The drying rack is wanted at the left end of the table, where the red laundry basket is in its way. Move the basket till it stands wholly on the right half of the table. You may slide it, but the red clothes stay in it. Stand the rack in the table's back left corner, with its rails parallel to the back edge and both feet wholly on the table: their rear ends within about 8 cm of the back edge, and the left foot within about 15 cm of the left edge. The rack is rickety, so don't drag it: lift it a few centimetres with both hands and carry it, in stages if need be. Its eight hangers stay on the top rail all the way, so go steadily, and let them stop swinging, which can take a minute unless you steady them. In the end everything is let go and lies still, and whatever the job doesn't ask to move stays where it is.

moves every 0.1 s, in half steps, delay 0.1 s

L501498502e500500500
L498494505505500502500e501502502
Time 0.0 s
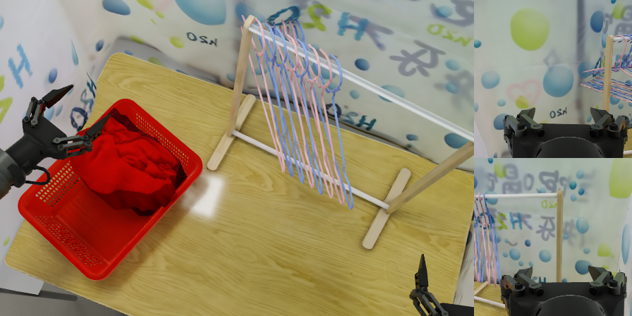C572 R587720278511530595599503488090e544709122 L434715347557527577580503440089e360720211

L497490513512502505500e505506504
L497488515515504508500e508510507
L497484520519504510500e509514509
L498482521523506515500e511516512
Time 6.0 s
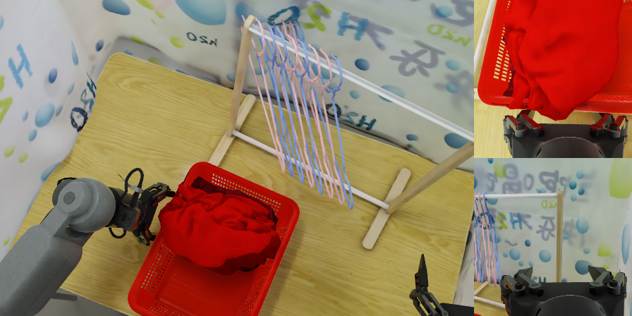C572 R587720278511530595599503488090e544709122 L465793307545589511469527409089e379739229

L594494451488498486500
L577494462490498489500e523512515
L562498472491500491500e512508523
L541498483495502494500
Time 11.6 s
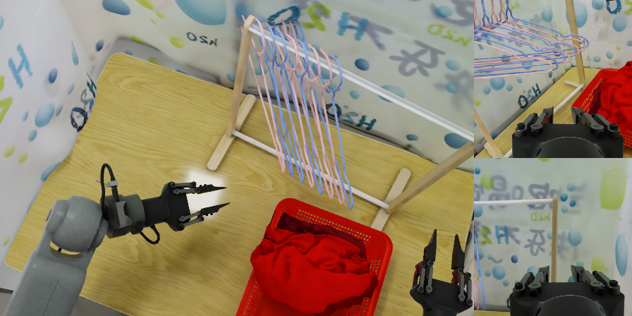C572 R588723289525514596597500475036e545716127 L494749313588535533528518406031e396743210

R498514544519512497500 L475388556507462461500
R500516543517514498500 L485390562507462461500
R498516544517514498500 L488394573510458463500e560506480
R498512539515512499500 L502404582515460468500e549512508
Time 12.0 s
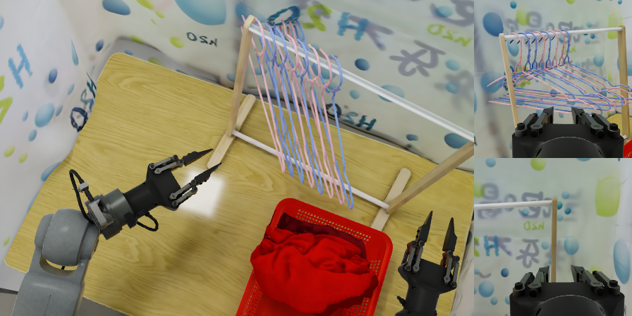C572 R588725297534502594594500466036e542726136 L489727327580509559559509420031e406742201

R499514537513510500500 L515418587515464472500
R500508531512510498500 L524440586514468479500
R499510528511510499500 L531456581513472486500e521526568
R499508523511508499500 L532472571511478490500e513522570
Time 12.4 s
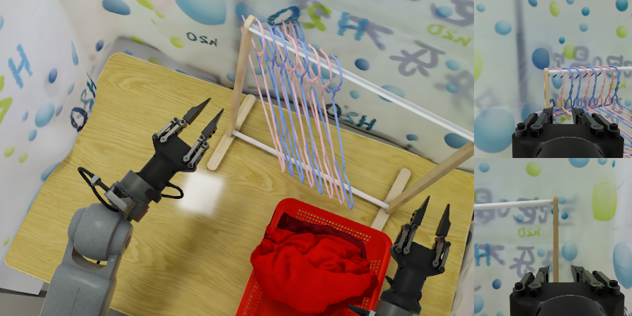C572 R588727303541493591591501459036e538734144 L490712344563490577578505437031e415745206

R499508521509506500500e465528536 L533480560510482493500
R500508518506506499500e468524530 L526488550509486495500
R500504513506506499500 L523488540507488496500e502510551
R500502509 L514494527504492498500e479508547
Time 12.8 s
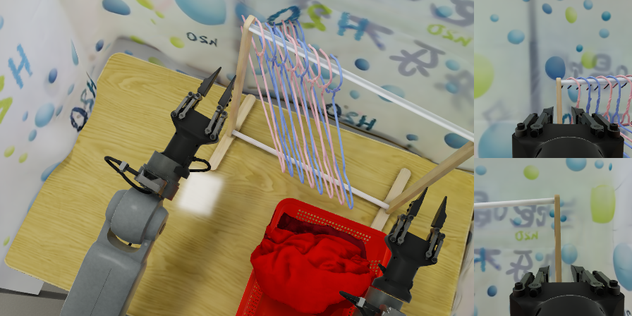C572 R588728308545487588589503455036e533739151 L494707358548480585587504452031e420749218

R499502507 L515494512504498498500
L507496505
L504498500e489500513
Le488500511
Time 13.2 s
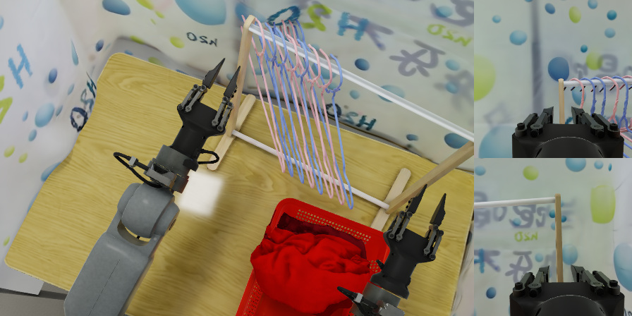C572 R588728309546486588589503454036e532740152 L496707361546478586589504454031e418750224

L504496498
L504496500
L503496501
hold
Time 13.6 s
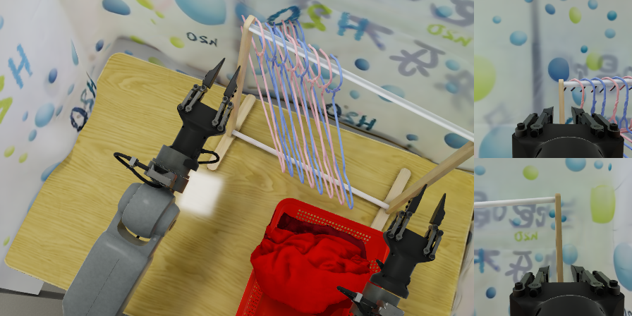C572 R588728309546486588589503454036e532741153 L496707361546478586589504454031e416750225

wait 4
R504500507 L504500507
R509498513 L507500514
R518496531 L517498532e482502557
R524496546 L524496546e482502579
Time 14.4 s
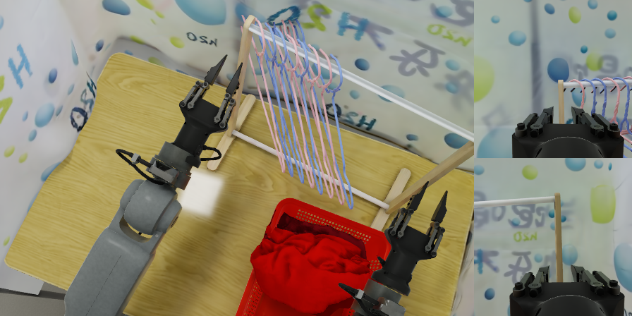C572 R589728311546486588589503454036e533742155 L497706363545478586589504454031e417750228

R526492554 L528494551
R527492556 L530496550
R521492541e506516546 L522500538e491494561
R514494527e498510530 L515500524e470492556
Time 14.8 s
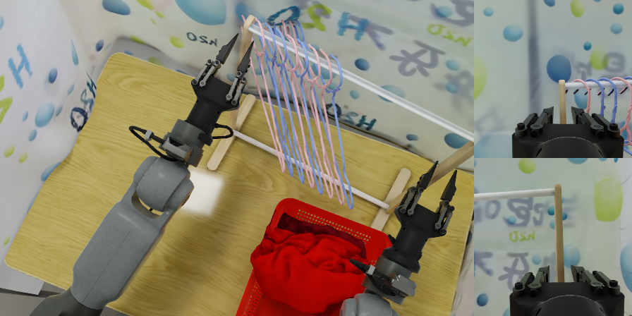C572 R594727321546486588589503454036e536745164 L502705373545478586589504454031e417750241

R507498510 L507502510
R504498503 L505500502
hold
hold
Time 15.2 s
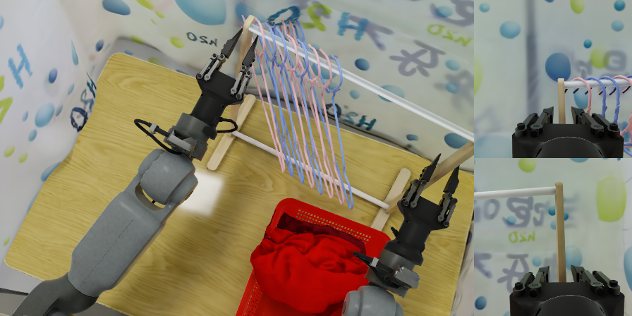C572 R595727323546486588589503454036e536746168 L504705375546478586589504454031e414749247

R502500499500500500494 L500500500500500500494
R502500499500500500494 L498500501500500500494
R500500500500500500488 L500500500500500500488
R500500500500500500488 L500500500500500500488
R500500500500500500488 L500500500500500500488
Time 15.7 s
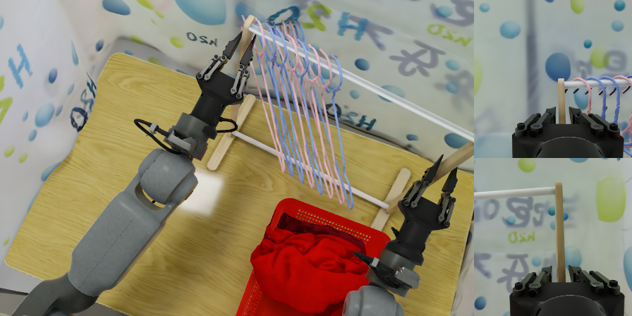C572 R595727323546486588589503454026e536746168 L504705375546478586589504454020e414749247

R500500500500500500488 L500500500500500500490
R500500500500500500489 L500500500500500500492
R500500500500500500491 L500500500500500500494
R500500500500500500493 L500500500500500500495
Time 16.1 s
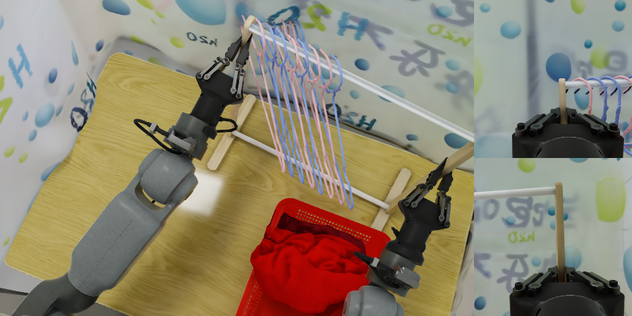C572 R596727323546486588589503454012e536746168 L504705375546478586589504454010e414749247

R500500500500500500495 L500500500498500501495
R500500500500500500495 L500500500498500501504
R500500500500500500504
hold
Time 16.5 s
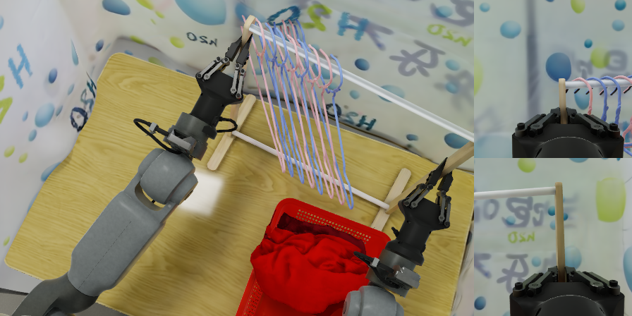C572 R596727323546486588589503454012e536746168 L504705375546479586589504454010e414749247

hold
hold
R500496500 L500496500
R500492500 L500492500
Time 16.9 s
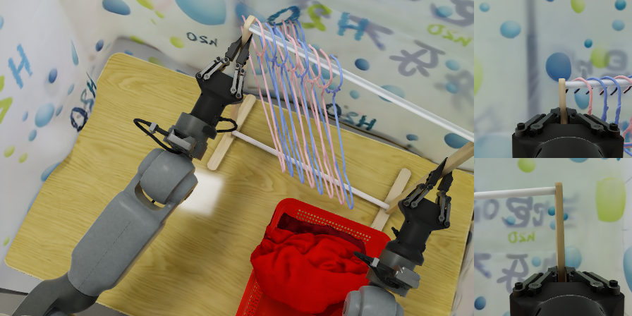C572 R596727323546486588589503454012e536746168 L504705375546479586589504454010e413749248

R500486500 L500484500e472492528
R501476502 L499476498e466490538
R503468505503498501500 L501466497504498500500
R507460510 L503458496
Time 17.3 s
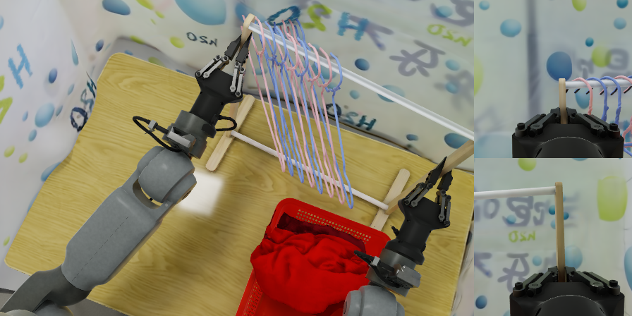C572 R595726323546488588589504454012e536746168 L504704376545481587589504454010e410748252

R509458513504496498500 L501458497504496498500e493494526
R507458514504494498500 L498460496504496498500e488492529
R509464513503496496500 L500466496504496498500
R509470513503496496500 L501474497
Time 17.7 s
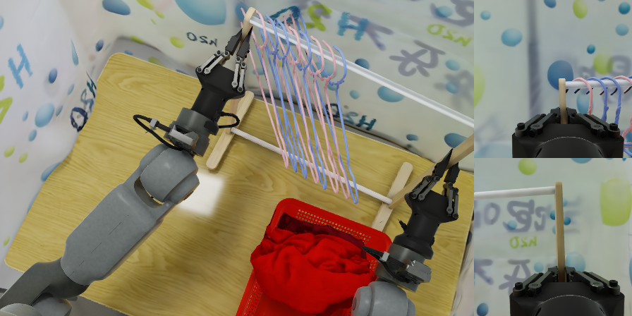C572 R597722326543488589590504457012e539746170 L504699376543480588590505457010e409747256

R507478510 L501482497504498498500e491494518
R505484506 L501486497e483492520
R502488504 L501486497
R501488502 L501488497
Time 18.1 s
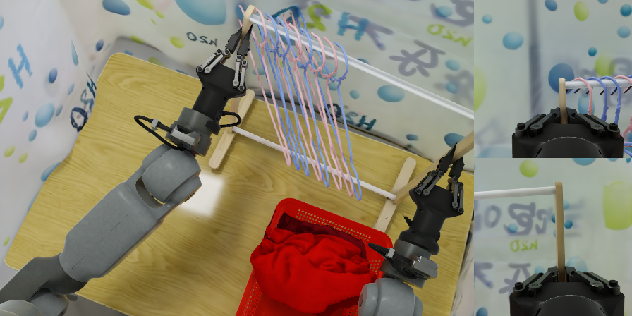C572 R598720328542487590591503458012e541746172 L504698376542480589591505458010e408746258

R501488502 L501488497
R501490502 L501490497
R500490500 L501492497
R500492500 L499494498
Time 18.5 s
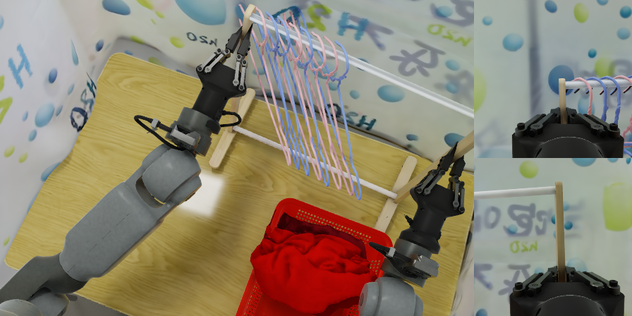C572 R598719328542487590591503458012e541746172 L504697375542479588591504458010e408746258

R500494500 L499496498
R500496500
hold
hold
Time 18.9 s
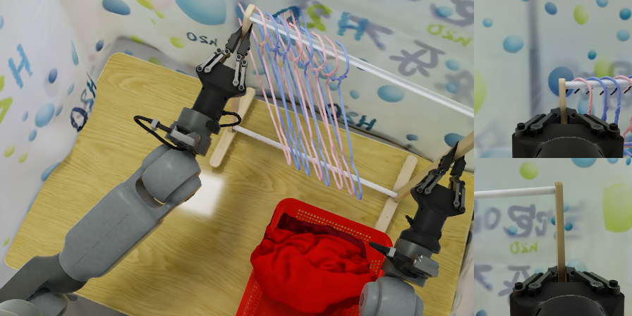C572 R598719328542486590591503458012e541746172 L504697375542479588591504458010e408746258

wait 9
R498498501
R496498502 L498500501
R495500503500498500500 L495500503e483492515
R491500505500496500500 L491502505e479492515
R485500506501494502500e490504503 L485500506501498502500
R481500507501494502500e488504504 L480500506
R472502512501492502500 L471502508
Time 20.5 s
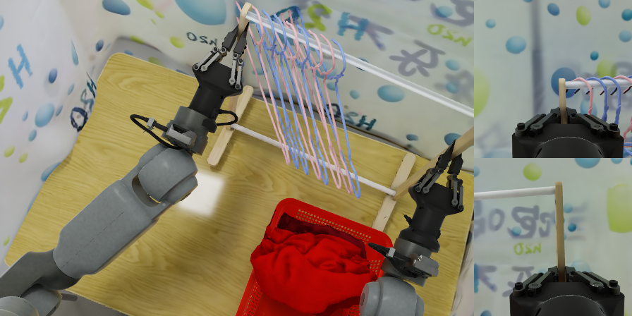C572 R596718329539486591592504461012e541746173 L502696376542478588591504458010e404745260

R464502514500490500500 L463504512
R454500519500486500500 L454502515500496500500
R447500523501484502500 L446500517
R433500528503480501504e492504511 L434500521
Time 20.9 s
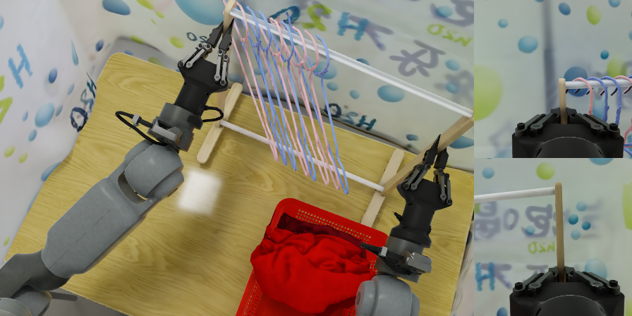C572 R589718332533486593595504468010e541747173 L494697378541479589591504459010e399744259

R424502532503478501500e489506514 L425500525500496500500
R417504536501476502500 L417502527
R409502538501474502504 L411500528500496500500
R403502539501472502500 L405500529501494502500e463490476
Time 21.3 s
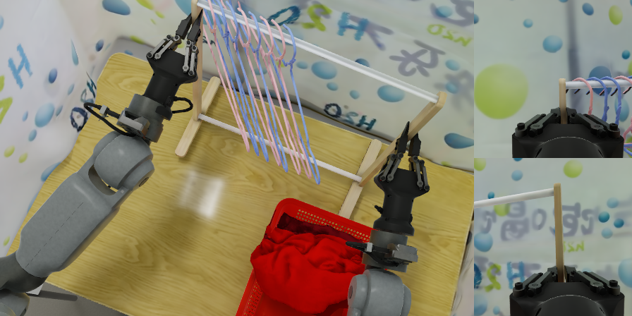C572 R574718338518484597598505482014e540747176 L480696382539479589592504460010e390742256

R403504539501470502504e486508530 L405500529e468492474
R402502537501470502500e479510533 L404502527500494500500
R404504536500474504504 L406502526
R408506532500474504500 L411504523
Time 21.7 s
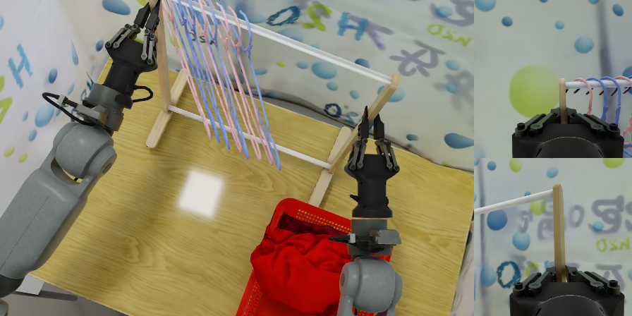C572 R556717345499483599600506501017e540748181 L461696387537478590593504463010e383739252

R411504528501474502500 L414504522499496503500
R422504520501478502504e480508526 L427506515
R429502514501480502500e472508524 L433504510500496500500e486496478
R439504509499484503500 L444504504e493500477
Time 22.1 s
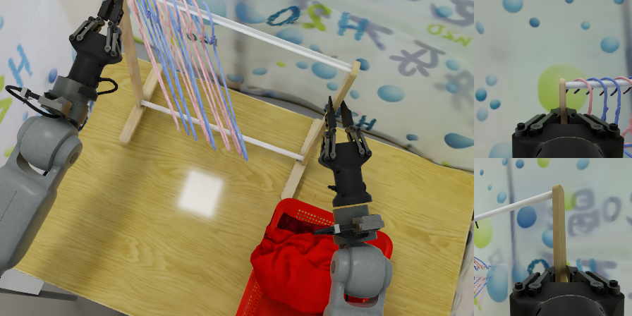C572 R541718350484483597598506517020e539749186 L446696391536478591593504464010e376736248

R448504504499486503504 L451504501
R454506499501488502500 L461502498
R460506496501492502500e476504501 L466502495498498501500
R470508493498494501500e472504499 L474504493
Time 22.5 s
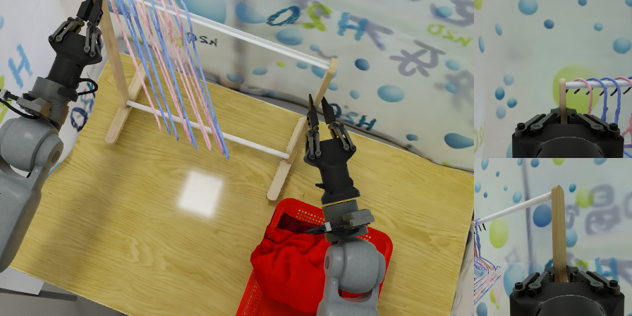C572 R533718351477482596597506524021e537750188 L437696390535478591594504465010e374735244

R475510490499494503500 L482504491
R481514490 L487508493
R483520493 L490514494
R486526494 L494520497
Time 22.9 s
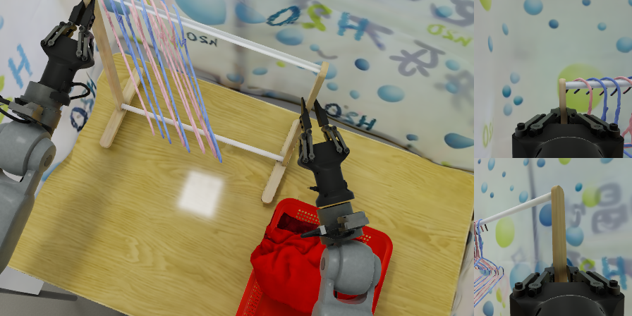C572 R530718349475481595596506526021e534750187 L434698389534479591594504466010e372735242

R487530496 L495524498
R489532497 L496526500
R489532497 L496526500
R489530497e483502498 L496524500
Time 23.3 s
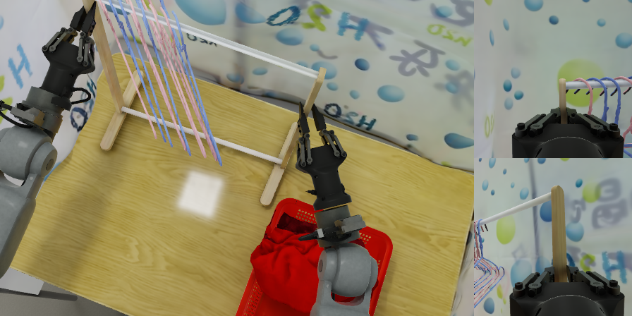C572 R529722349475481595596506527021e533750186 L434701388534478591594504466010e373735240

R488528499e481502498 L496522502
R490522498 L496518502
R490518498 L498512501
R492512497 L498508501e509506495
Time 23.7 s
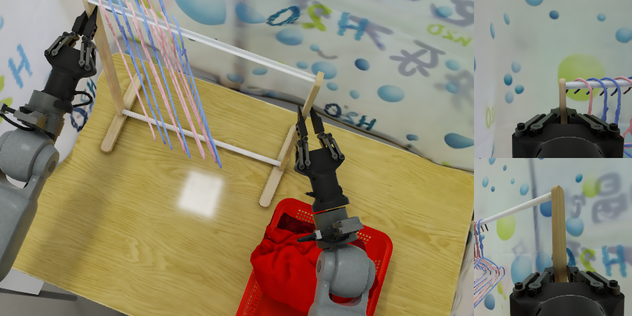C572 R529726349475481595596507527021e531750185 L434704388534479591594504466010e373735239

R493512499 L498506501e507506496
R491512500 L498504501
R490512498 L498504501
R490512498 L498504501
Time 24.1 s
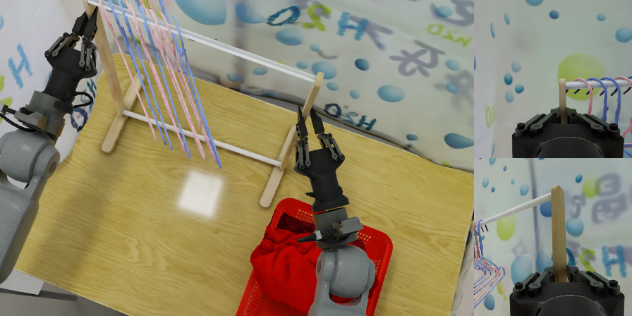C572 R529726348475481595596506527021e531750185 L434705388534478591594504466010e374736238

R491512500 L498504501
R493510499
R493510499
R493508499
R495508498
R495508498
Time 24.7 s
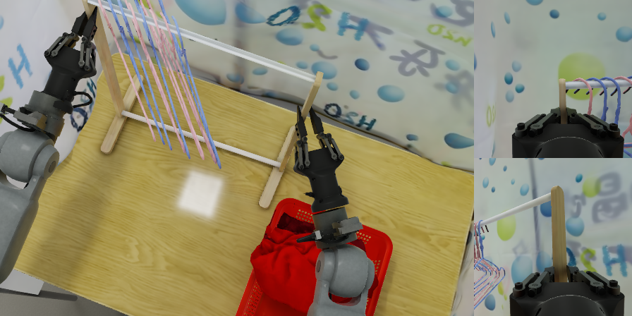C572 R529726349475481595596507527021e531750186 L433705388534479592594504466010e374736238

R495508498
R495508498
R495508498
R495508498
R495508498
R495508498497498499526 L500500500500498500521
R495508498497498499526 L500500500500498500520
R500506500498500501519 L500500500500500500515
R510500502500502500505
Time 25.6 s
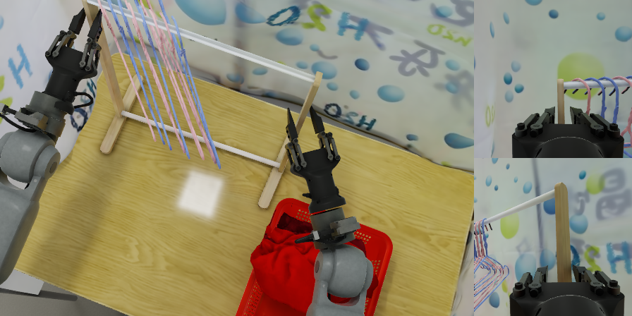C572 R527727348473482595596507529043e531750185 L434705388534479591594504466027e374736238

R510500502
R507500501
R505498502
hold
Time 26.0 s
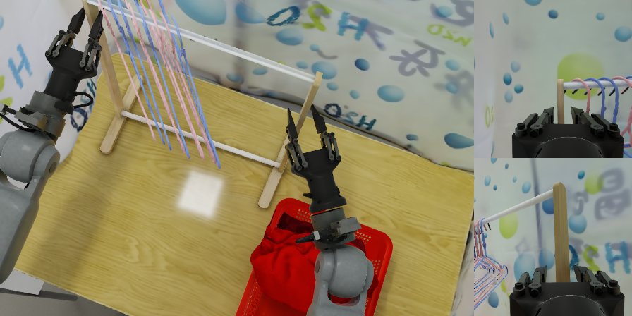C572 R527727348474482595596507528046e531750185 L434705388534479591594504466029e374736238

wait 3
R503500489 L495500491
R505500479500498500500 L493500481
R508500455500492500500 L487498457
R514500436500490500500 L482498439
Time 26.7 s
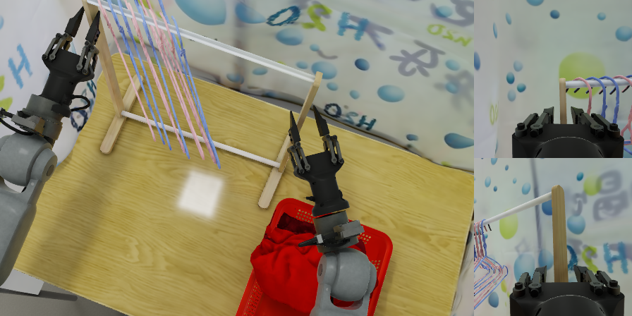C572 R529727346472482594595508529046e532750183 L432706386534479592594504466029e373735235

R521504428499490498500 L480498431
R519506427499490498500 L479496430
R515504445499492498500 L487496448e504492442
R508504464 L494496467e508498462
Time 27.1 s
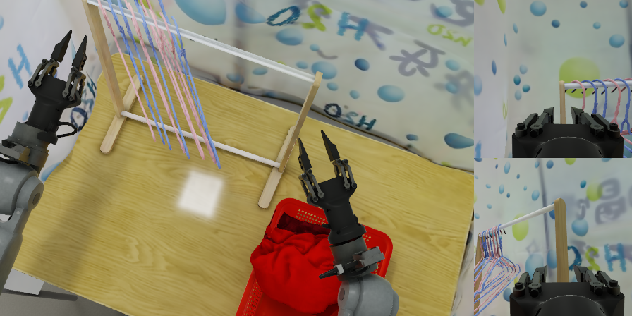C572 R532726333466481592593508536046e536747173 L427706373534479592594504466029e370732222

R501502484e492498488 L499496485
R496500493e489502497 L501496493
R496500497 L503496496
R496500497 L504498498
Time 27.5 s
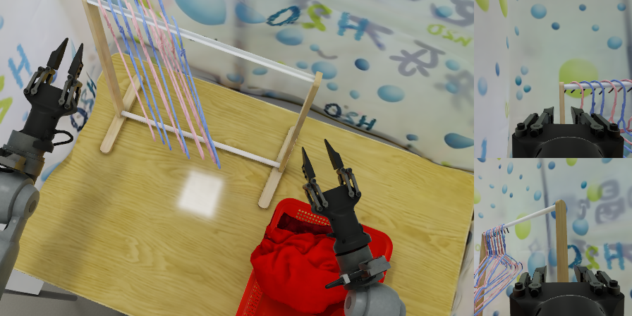C572 R533727330465482592593507537046e537747170 L426706370534479592594504466029e371732218

R496500497 L504498498
R496500497 L504498498
hold
hold
hold
